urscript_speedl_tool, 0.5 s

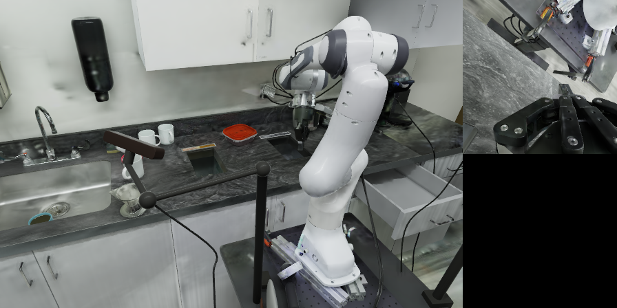R 292 615 1107, -7 89 -46, -53 -42 -74, 0. Camera 763, 0 50 86, 100 0 0

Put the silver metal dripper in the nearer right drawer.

speedl(in_tool([0.001, 0.000, -0.001, 0.01, 0.00, 0.00]), a=5)
rq_move(255)
